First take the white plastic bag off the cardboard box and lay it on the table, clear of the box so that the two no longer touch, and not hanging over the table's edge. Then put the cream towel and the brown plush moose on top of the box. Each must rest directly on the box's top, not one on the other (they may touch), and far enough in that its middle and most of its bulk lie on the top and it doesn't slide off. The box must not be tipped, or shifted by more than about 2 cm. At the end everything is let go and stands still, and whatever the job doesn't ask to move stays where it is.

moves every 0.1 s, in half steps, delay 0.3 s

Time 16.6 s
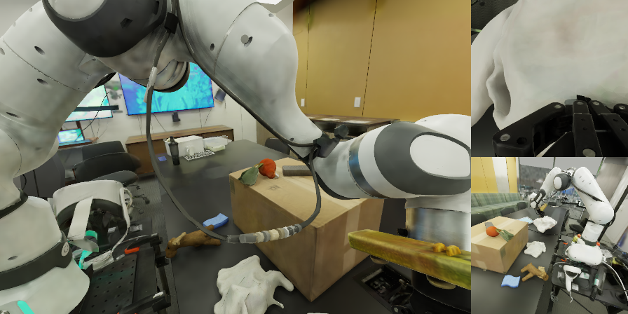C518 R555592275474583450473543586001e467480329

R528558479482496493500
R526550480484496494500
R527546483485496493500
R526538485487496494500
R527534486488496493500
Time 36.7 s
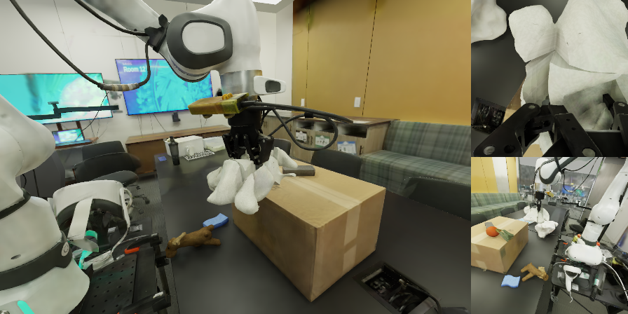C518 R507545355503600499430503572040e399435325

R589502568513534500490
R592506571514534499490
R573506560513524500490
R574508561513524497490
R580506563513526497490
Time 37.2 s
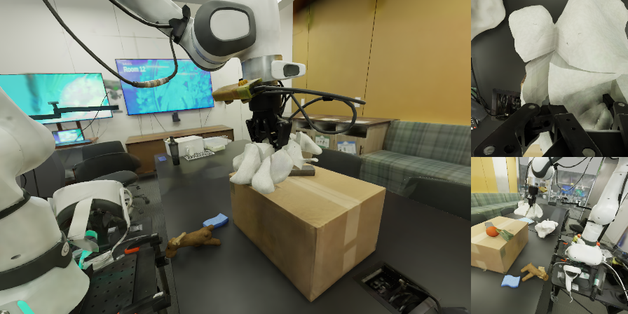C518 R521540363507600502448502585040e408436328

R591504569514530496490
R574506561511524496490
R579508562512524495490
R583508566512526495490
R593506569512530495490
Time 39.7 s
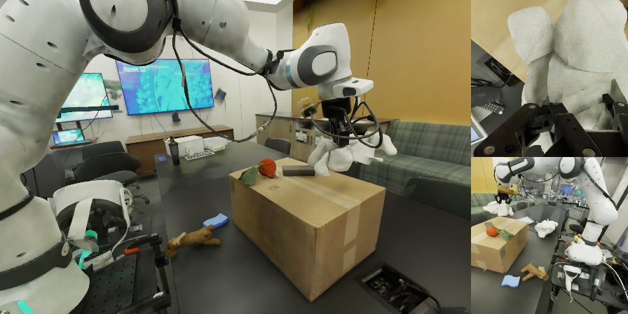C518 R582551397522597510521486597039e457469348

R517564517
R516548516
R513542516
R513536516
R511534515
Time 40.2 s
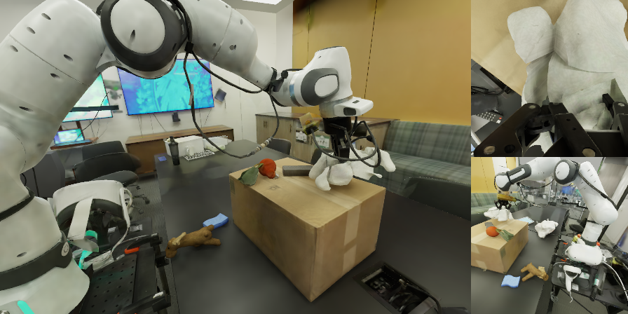C518 R584563398522597509522486597039e460476349

R511532515
R511530515
R510526513
R510524513
R510524513
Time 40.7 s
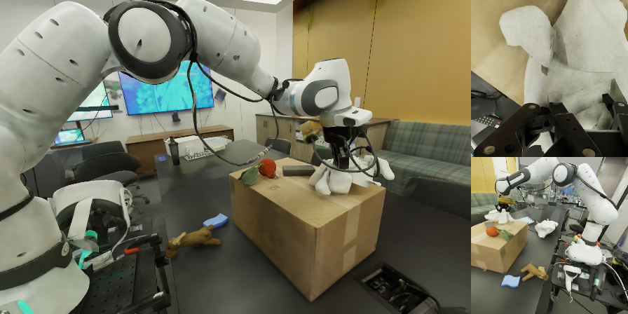C518 R585569398522597509522486597039e462478350

R509522515
R509518515
R509512515
R509508515
R508506512
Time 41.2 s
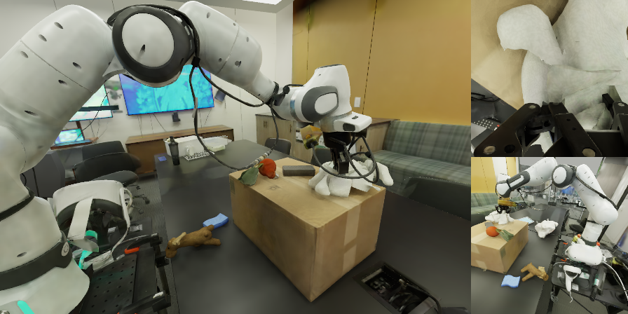C518 R585573398522597509522486597039e463480350

R508506512501500496531
R508506512501500496531
R505506512501500496531
R504506511500500497523
R502504507501500498513
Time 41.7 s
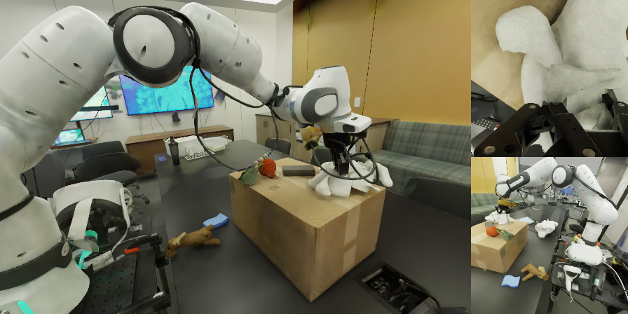C518 R586573399522597509521486597043e463480351

hold
hold
hold
hold
hold
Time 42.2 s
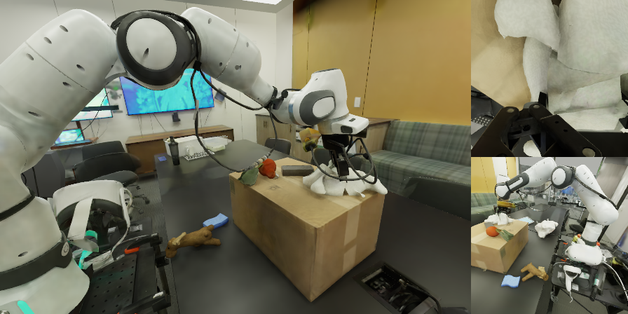C518 R586574400524597509521486597070e463481352

hold
hold
hold
hold
hold
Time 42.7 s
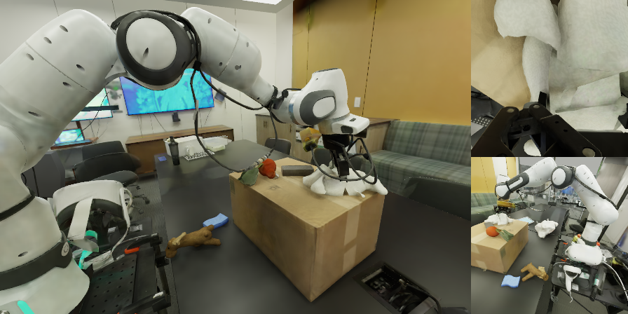C518 R586574400524597509522485597070e463481352

hold
hold
hold
R487456497
R475410492
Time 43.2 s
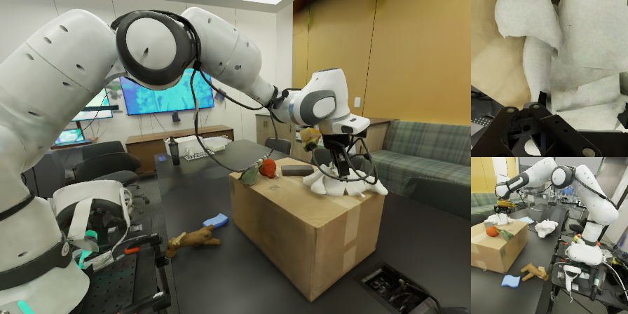C518 R587574400524597509522485596070e462481352

R460370488
R440346482
R410372483496496507500
R388410488495494509500
R373444494494492511500
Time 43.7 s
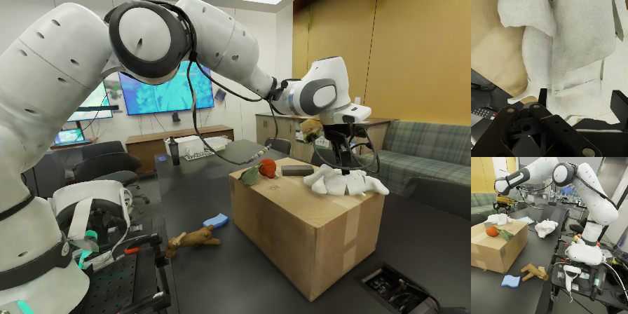C518 R587563400527596510521484596070e460477351

R365476498493490512500
R360492497493490512500
R362500495492490509500
R390500489494492508500
R392498489493492505505
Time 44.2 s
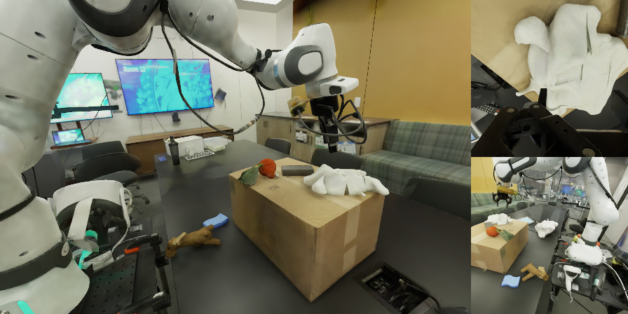C518 R574547401523597511518485597070e450462348

R393496492493492502505
R384498496493490502500
R404496494493492502500
R401496491492492501500
R400496490492492501500
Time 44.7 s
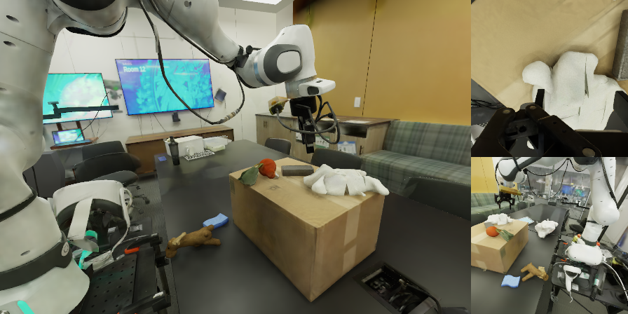C518 R557548403517598510514487598075e441453346

R390496492492492501500
R410496490493494499500
R407494491493494499500
R402496490493494499500
R393496492493492499500
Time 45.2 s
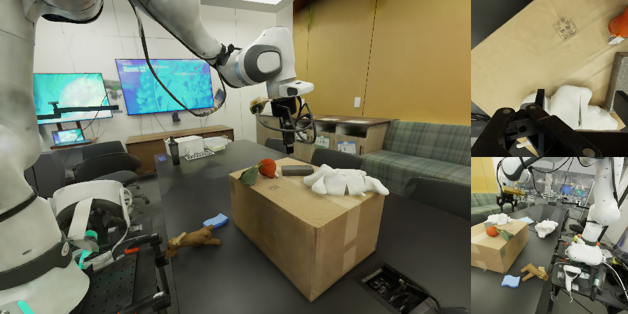C518 R541548406513599509509489599075e433447344

R412496490494494498500
R410494490491494498505
R405496489491496498505
R394496493493494499500
R412496490493498499500
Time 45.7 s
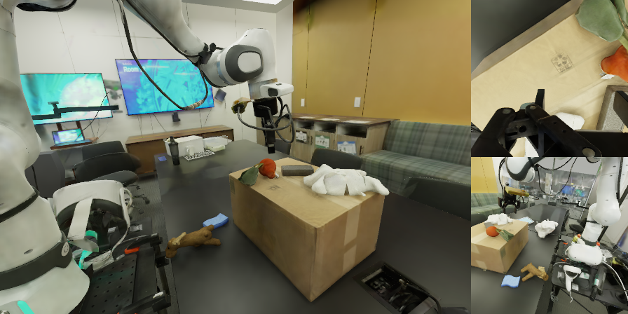C518 R526548408510599509503491600075e424442342

R410496490493498499500
R405496489493498499500
R394496490492496501500
R411496489493498499500
R408494489493498499500
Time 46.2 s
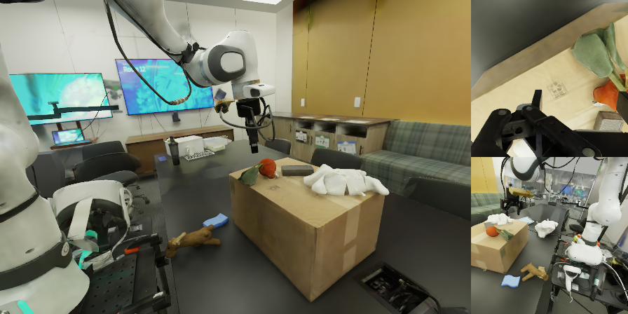C518 R512548410508599508498493600080e417439339

R404494488492496501500
R392496489492496501500
R411496486492498501500
R408500486493498502506
R403506485492496504506
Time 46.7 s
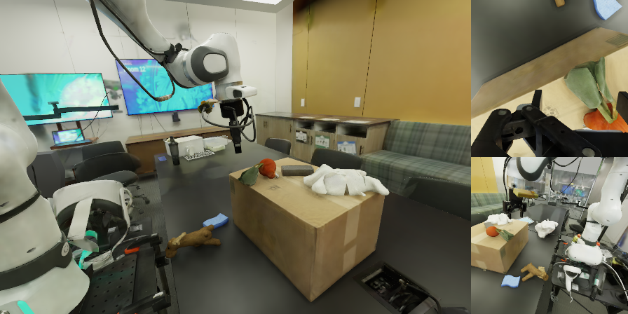C518 R498548412506600506493494600080e410437336

R394512488492496504500
R411508489495498503500
R411518489493498505500
R411526489493496505500
R404536488493496505500
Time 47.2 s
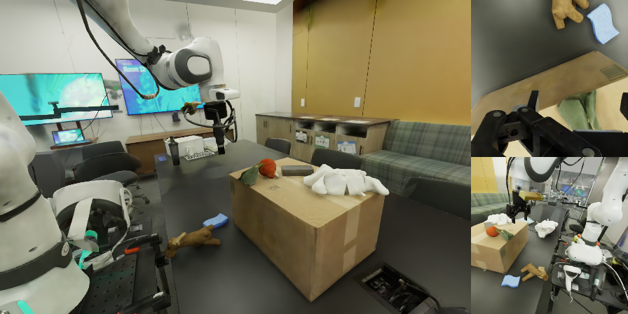C518 R483549414503600504487497599086e404436334

R421530489495498503500
R428540490
R435550491
R434566492
R445554491
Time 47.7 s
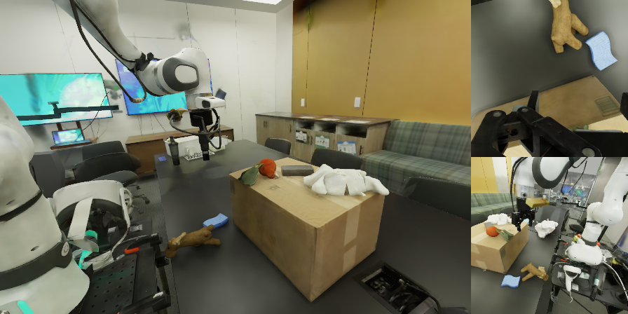C518 R469555415499600500482499598086e400435333

R454564493
R461574494
R463590495
R470574496
R475580495
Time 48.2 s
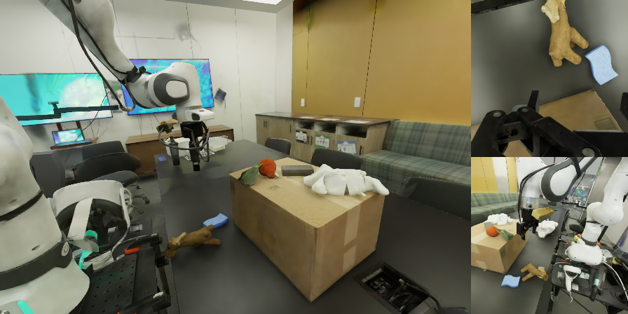C518 R461564415499600501481499598086e400435334

R481582495
R483594496
R484576494
R484582494
R484584497
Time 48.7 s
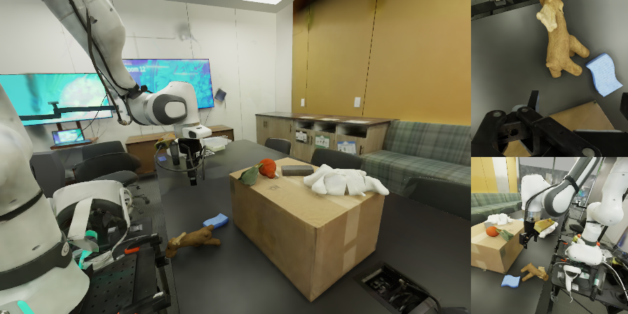C518 R456578415499600501483498598086e406437340

R483590496
R484578494
R487572494
R489560494
R491552498
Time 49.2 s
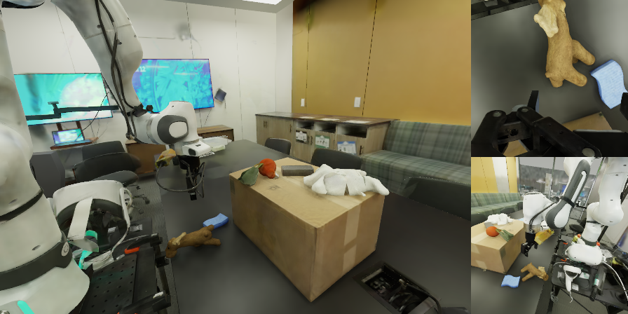C518 R454593415499600501483499599086e415441348

R491544498
R493538499
R496532502
R496528502
R497524503
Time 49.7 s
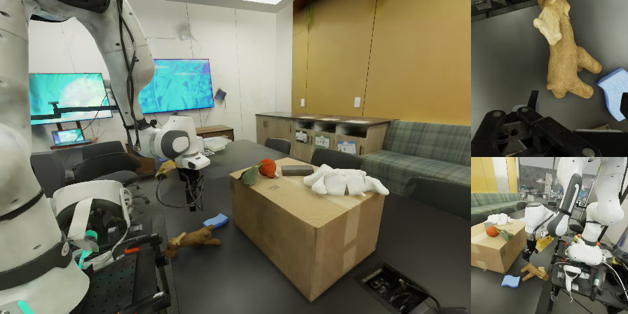C518 R453603414499600501483499599086e422445354

R495524503
R495524503
R496518502
R496512502
R499508502
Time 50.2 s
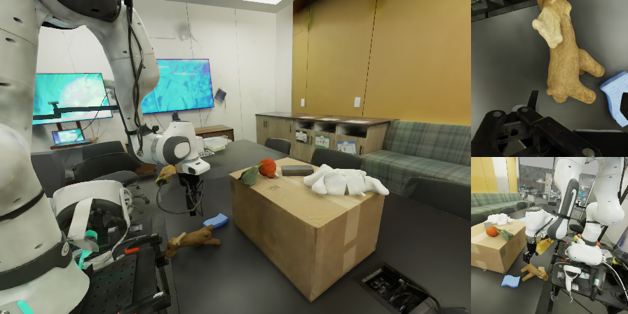C518 R452608414499600501483499599086e424448357

R499504502
hold
hold
R497502500
hold
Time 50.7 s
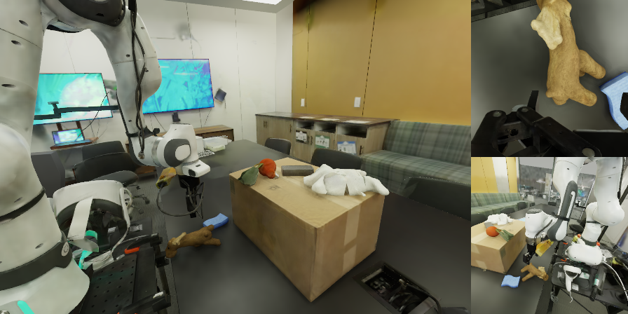C518 R452609414499600501483499599086e425449359

hold
hold
hold
hold
R500530497
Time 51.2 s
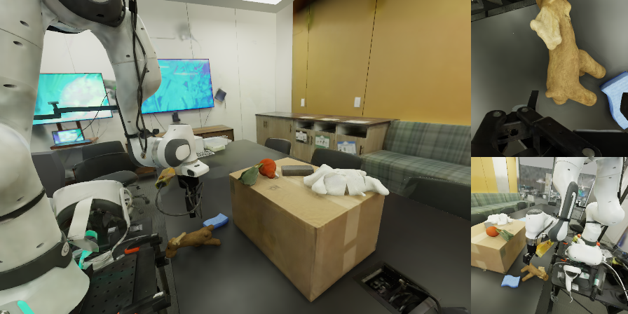C518 R452609414500600500484500599086e425449359

R498560496
R498578493
R497596495
R500600500
R502582504
R505572507
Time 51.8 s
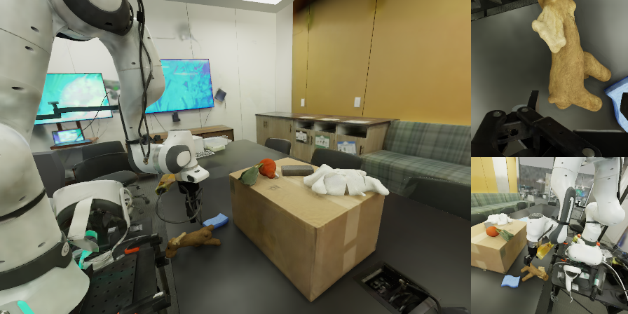C518 R452616413501600501484500599086e427453363

R505562509
R506554508
R505538507
R503532505
R503528505
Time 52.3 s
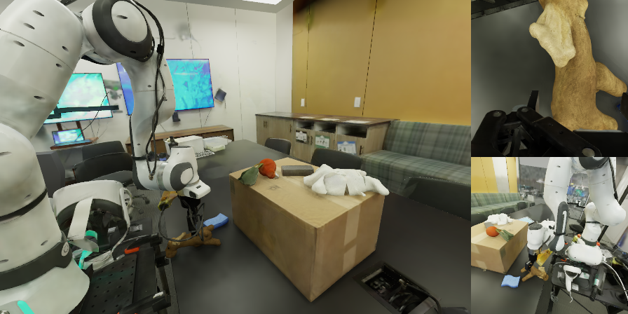C518 R451630412500600500484500599086e432463373

R502524507
R502524507
R501524506
R502524504
R502524504
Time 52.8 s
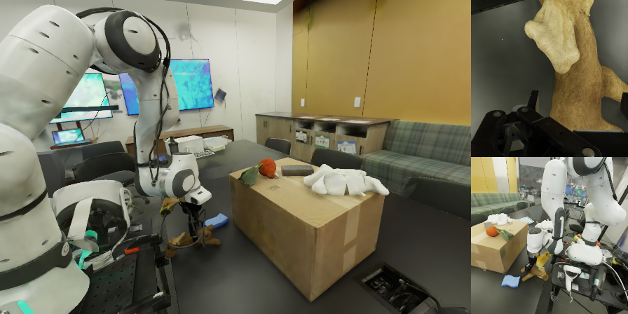C518 R451635412500600500483500599086e433469377

R502518504
R502512504
R502506504
R502502504500500500460
R502500504500500500460
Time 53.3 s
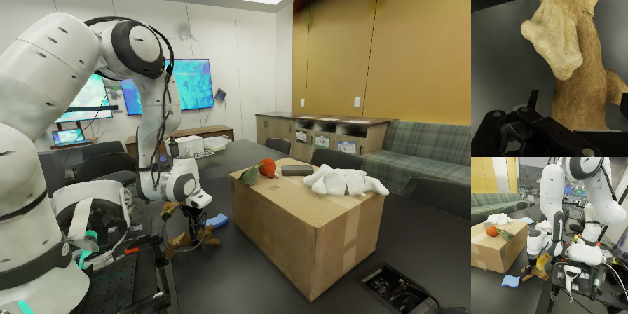C518 R451639412500600500483500599086e434472380

R500500503500500500460
R500500500499500502460
R497500497499500502460
R495502493499500502460
R490508490496500502460
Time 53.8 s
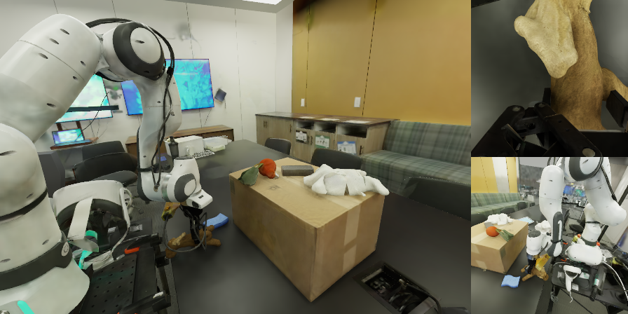C518 R452639413500600501483499599058e434472380

R490508490496500502460
R490508490496500502460
R490508490
R490508490
R490508490
